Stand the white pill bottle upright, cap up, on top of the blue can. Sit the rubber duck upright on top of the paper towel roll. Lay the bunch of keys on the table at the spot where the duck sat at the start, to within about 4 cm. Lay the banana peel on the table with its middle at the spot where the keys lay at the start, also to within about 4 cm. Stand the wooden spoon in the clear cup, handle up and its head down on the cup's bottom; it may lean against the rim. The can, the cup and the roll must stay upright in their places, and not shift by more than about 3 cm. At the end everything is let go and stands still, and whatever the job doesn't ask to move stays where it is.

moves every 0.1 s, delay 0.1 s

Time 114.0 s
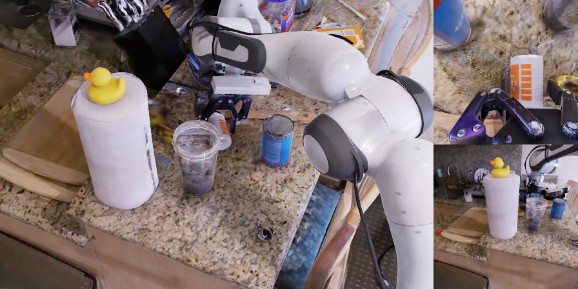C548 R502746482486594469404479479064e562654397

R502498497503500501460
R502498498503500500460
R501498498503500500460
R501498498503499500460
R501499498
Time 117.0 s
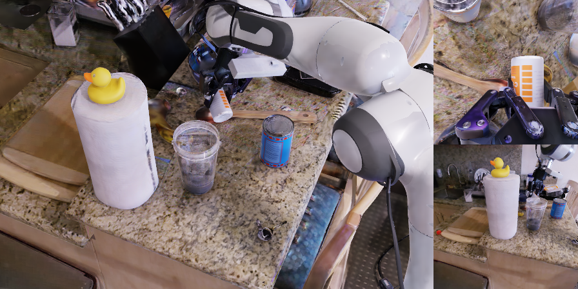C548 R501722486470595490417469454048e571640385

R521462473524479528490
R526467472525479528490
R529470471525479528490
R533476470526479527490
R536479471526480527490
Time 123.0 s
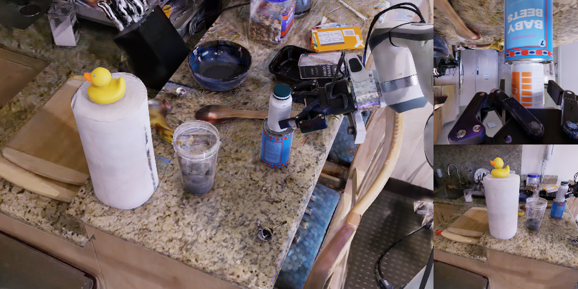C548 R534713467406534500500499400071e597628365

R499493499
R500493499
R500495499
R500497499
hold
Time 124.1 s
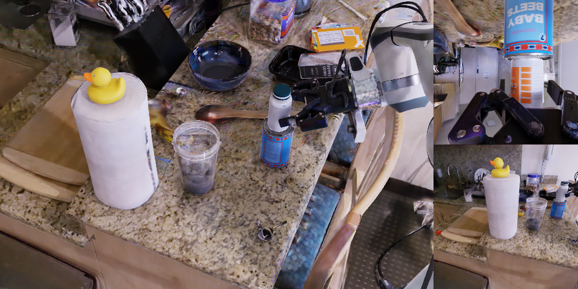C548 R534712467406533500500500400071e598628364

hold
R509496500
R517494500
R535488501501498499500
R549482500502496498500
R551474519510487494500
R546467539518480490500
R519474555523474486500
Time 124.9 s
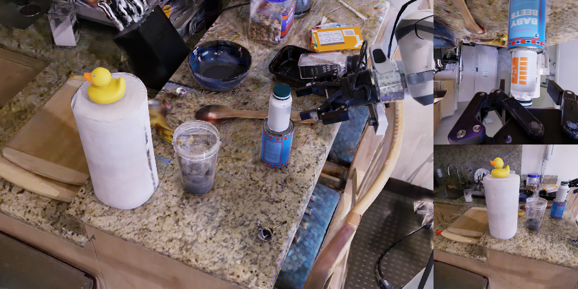C548 R547705469406534499503506400071e599628364

R495488565525471483500
R469508560526468481500
R455522553526467480500
R448529541526467480495
R447529533526468481495
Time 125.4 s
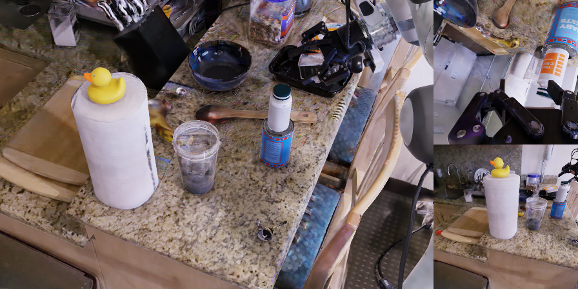C548 R542697486415552486536536414071e592633379

R450528526527469482495
R452528523529470482500
R453528518529470483500
R452528515529471483500
R452529512529471483500
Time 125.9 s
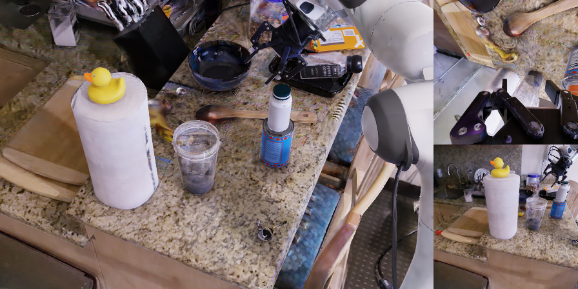C548 R521704491435573480571549449065e582639388

R452530509529471484500
R451531506529471484495
R450531505529470485495
R448531503531469485500
R443532501532468485500
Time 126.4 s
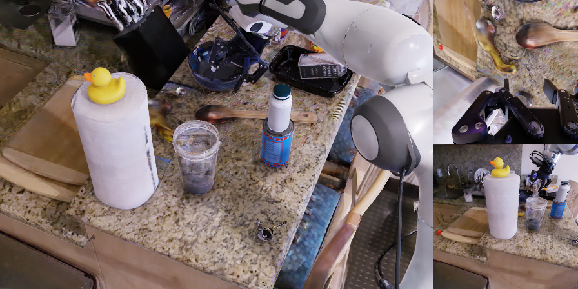C548 R503713491456589489590543492060e577640388

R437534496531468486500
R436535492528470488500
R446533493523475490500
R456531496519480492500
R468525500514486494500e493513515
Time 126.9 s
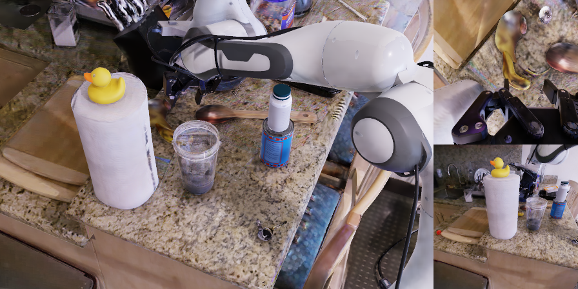C548 R479724486473596510590521538060e575642390

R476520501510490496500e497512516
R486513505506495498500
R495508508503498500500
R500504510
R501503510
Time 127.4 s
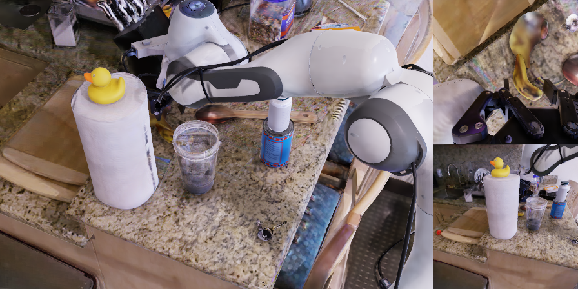C548 R471729484477596517585512551060e572644393

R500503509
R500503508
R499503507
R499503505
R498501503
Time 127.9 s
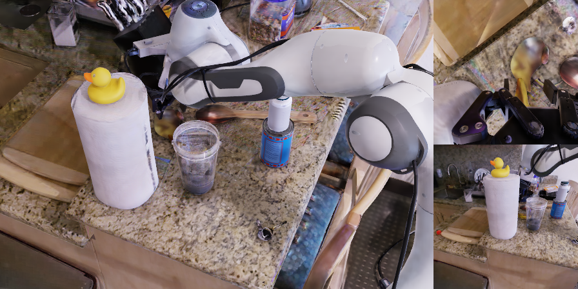C548 R472730485476596518585512551060e573645394

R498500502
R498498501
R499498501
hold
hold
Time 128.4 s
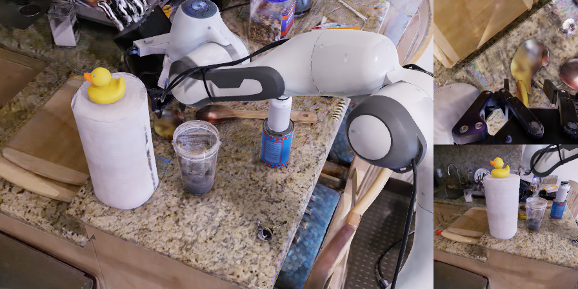C548 R472730486476595518585512551060e573646394

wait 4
R503492496497501498500
R505484494495502497500
R514487483489505494500
R523494472483508492500
R518517474481509492500e503511515
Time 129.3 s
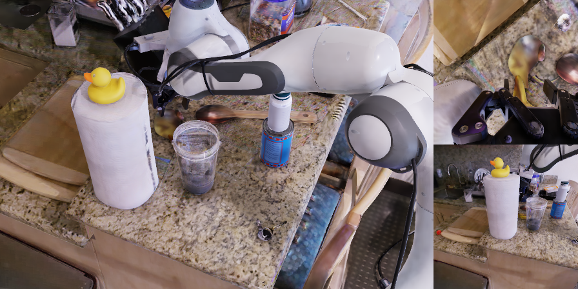C548 R475728484481597513587511547060e573646395

R511536480481509493500e498524527
R502544490486506496500
R497547497491504498500
R495536499495502500500
R494524499
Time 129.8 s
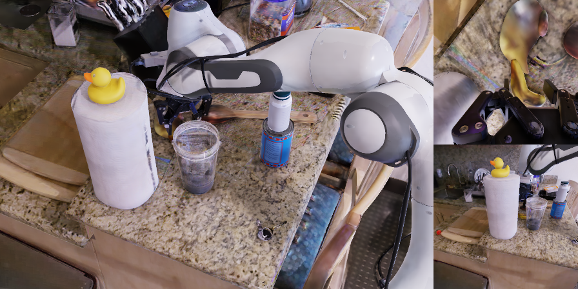C548 R479740478490599497592511537060e573651401

R493514500
R493510500e504507509
R493510500e505507509
R494511500
R495509501500500502460
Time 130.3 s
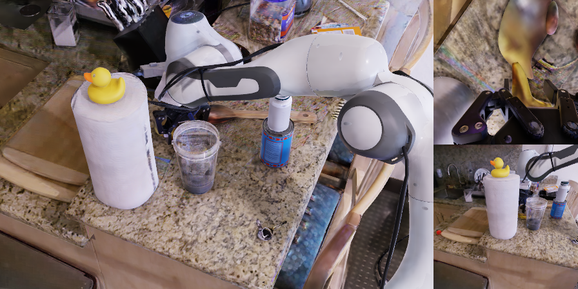C548 R478747478491599495593510536060e573655404

R496506501500500502460
R496502501501499502460
R496500501501499502460
R497499501501499502464
R498500500501500502473
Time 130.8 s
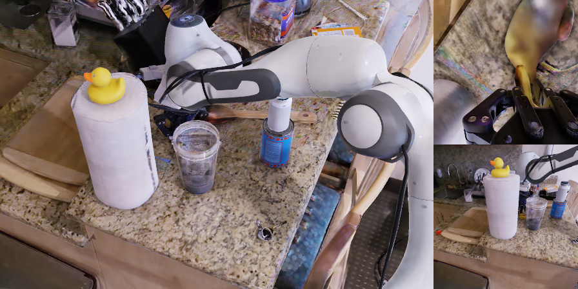C548 R477748478490599495592511537027e573656405

R499500500500500501473
R500501499500500501473
hold
hold
R501501498
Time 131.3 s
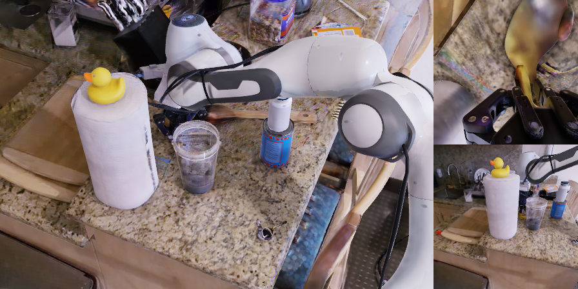C548 R477748478489599495592512536027e573656406

hold
hold
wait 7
R501490499
R501480500
R506462504500502499490
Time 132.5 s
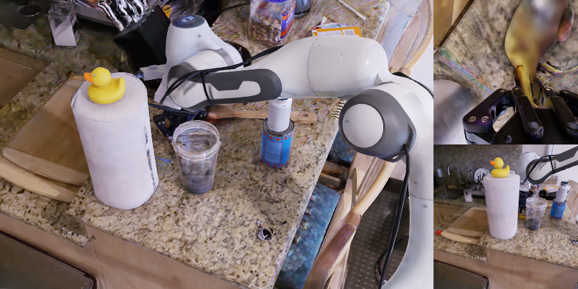C548 R477748478489599496592512537027e573655405

R511447508499504498490
R524437516498515494490
R534434522497524491490
R544442521497533489490
R549451518496537487490
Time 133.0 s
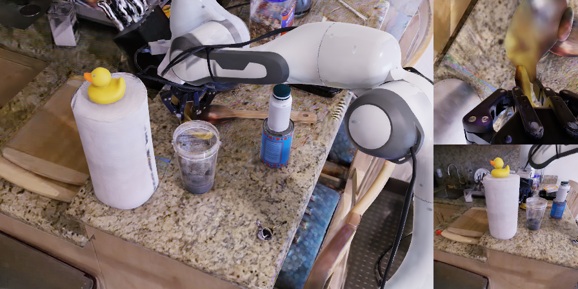C548 R485731483494600498597506523027e575651402

R551472503496539487490
R551488491496540486490
R545509475497540486490
R541524463497539485490
R533535457497535486490
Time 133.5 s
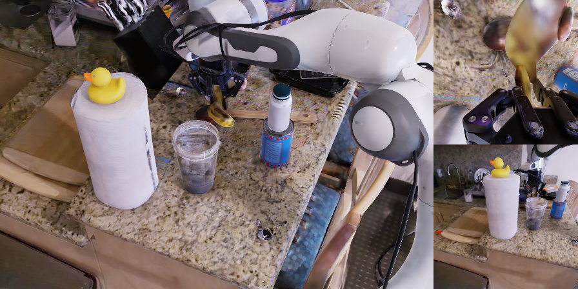C548 R504725483509599493596490475027e576648398

R527540457498531488490
R516537470500522492490
R509532482501515495490
R503524491501509498490
R499518497502505499490
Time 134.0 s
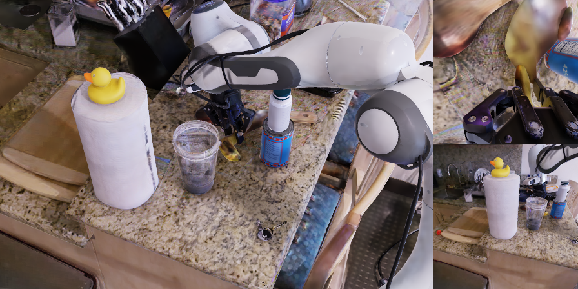C548 R513741471518597485582477448027e578644395

R497513500502503500490
R495512502
R495507503
R495503503
R494499504
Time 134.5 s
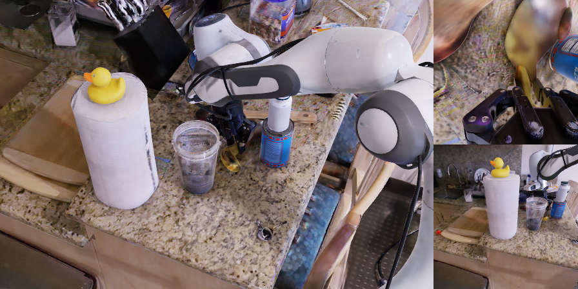C548 R514747470518597485581476446027e578644395

R494498504
R494498504
R494498504
R494497504
R495497504
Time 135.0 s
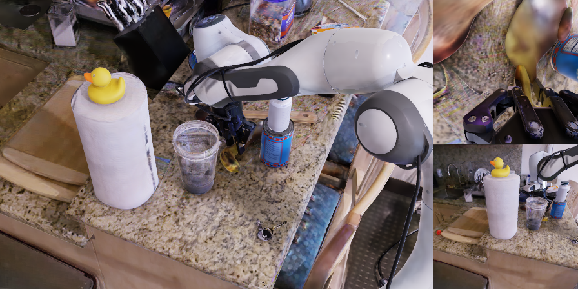C548 R513747470518597486580477445027e578644395

R497497503
R498498503
hold
hold
hold
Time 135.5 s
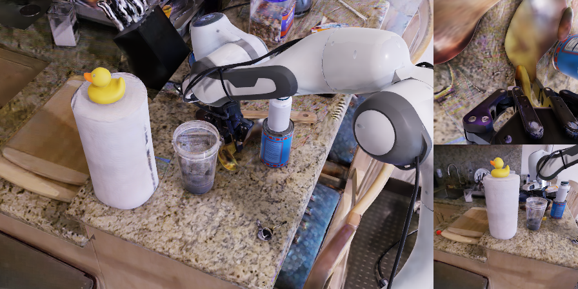C548 R512746471518598487580478445027e577645395

hold
hold
hold
hold
hold
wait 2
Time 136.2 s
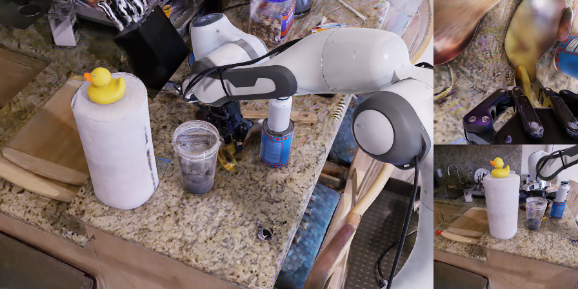C548 R512747471518597487580477445027e577645395

hold
hold
hold
hold
R500500499500500500521
R500500499500500500521
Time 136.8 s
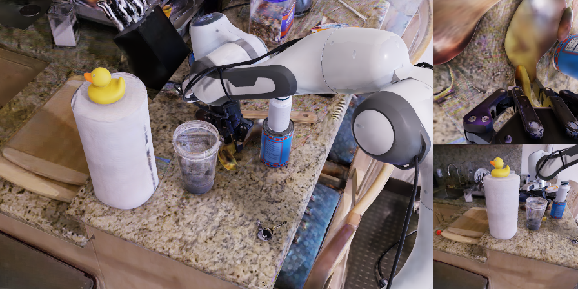C548 R512747471518597486580477445027e577645395

R500500499500500500521
R501500500500500500513
hold
hold
hold
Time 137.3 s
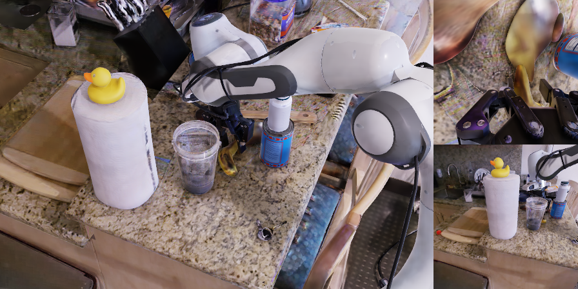C548 R512747471518597486580477445048e577645395

R499491501
R498483502
R495468509500504502500
R493456514500508505500
R496451528499517510500
R502451540499525515500
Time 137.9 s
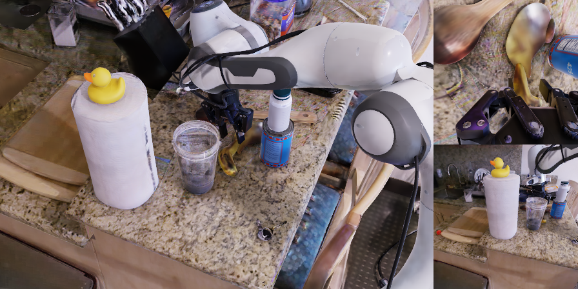C548 R511738474516598486578479441048e577645396

R515461548499530518500
R524471551498533519500
R532485546498534519506
R535493543499535520506
R540502535500535520506
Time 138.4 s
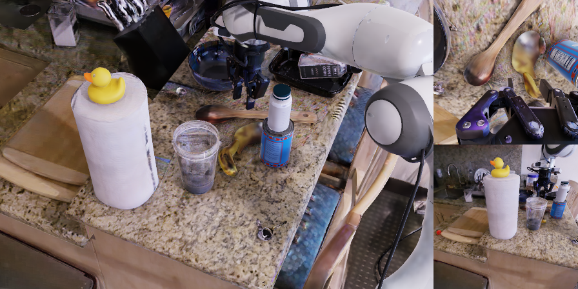C548 R519725490489598483554492416051e585645397

R546507527500536519500
R551511517501534517500
R554513509501533515500
R552514501501529512500
R550514496501525510500
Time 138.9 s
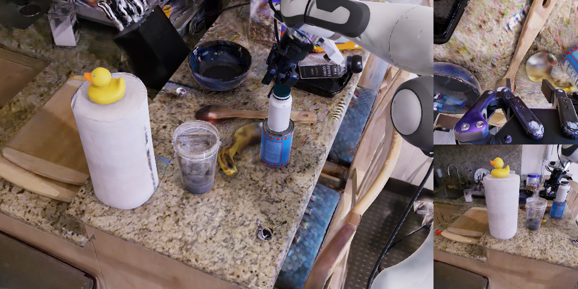C548 R535727503458591491515498401054e595642396

R541513493502518507500
R534511492503513504500
R522507492504508501500
R513503493504504500500
R507501494504502499500
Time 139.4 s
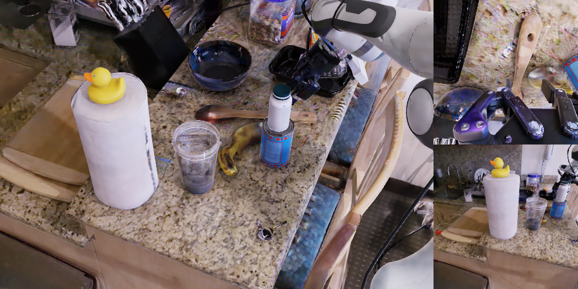C548 R547731503450586499496496400054e599638390

R506500496504501499500
R506500497504501499500
R506501497503501500500
R506501497
R505500498
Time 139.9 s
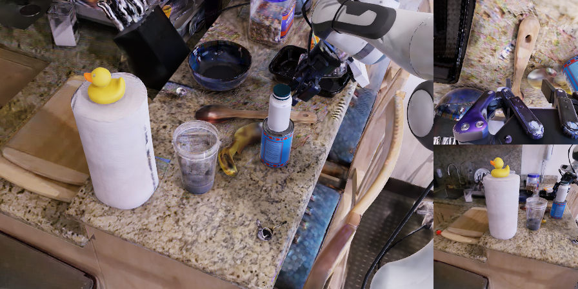C548 R548731502450586501494498400054e599637388

R503500499
hold
hold
hold
hold
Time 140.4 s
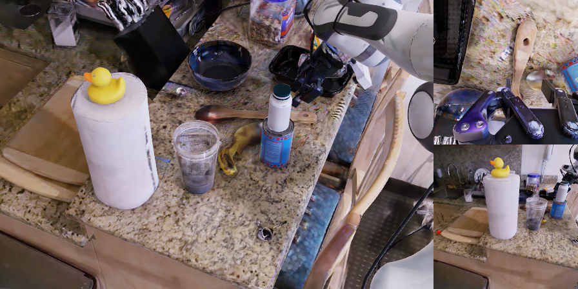C548 R549731501450587502494499400054e598637387

R495507502
R491515502
R484527503
R477537504
R474539505
R475537505
R480529505
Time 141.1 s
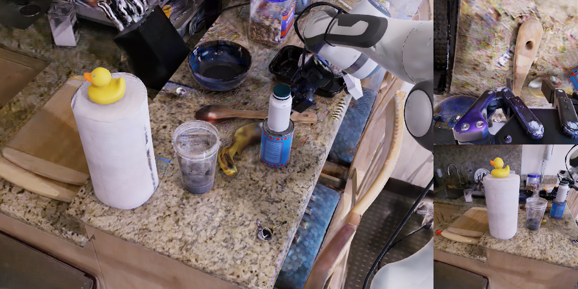C548 R544741501450587503494500400054e598638390

R484522505
R489514505500500500460
R492508505500500500460
R494504504500500500460
R494503504500500500460
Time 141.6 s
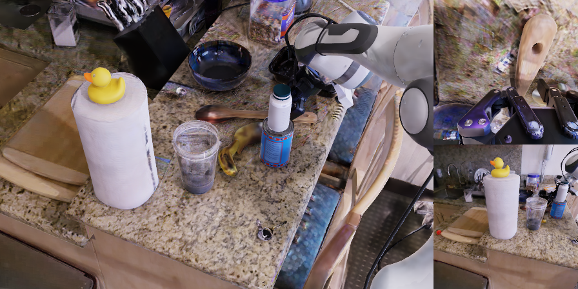C548 R541747501450587503493499400036e597641394

R494503504500500500469
R494503503500500500475
R495503503500500500475
R496503503500500500475
R497503503
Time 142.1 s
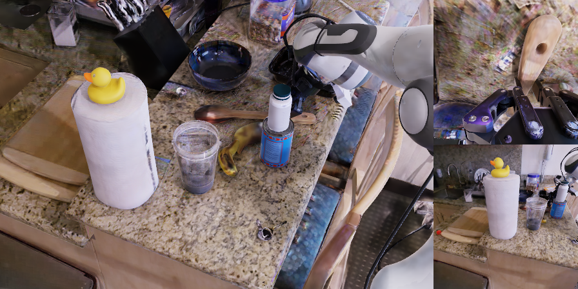C548 R540747501450587503494500400026e597641394

R499503502
R499503502
R500503501
R501503501
R501503500
